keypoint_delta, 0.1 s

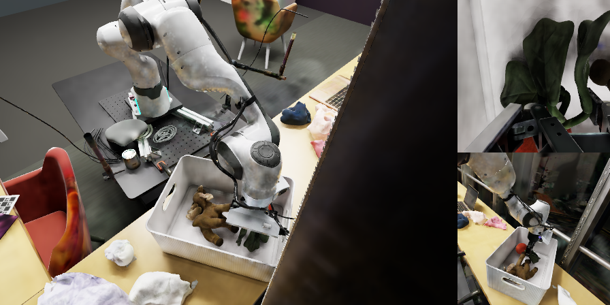R 72 769 392, -3 100 2, -96 -3 28, 44. Camera 827, 0 74 67, 100 0 0

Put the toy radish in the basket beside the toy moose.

R505509492469498507545502485
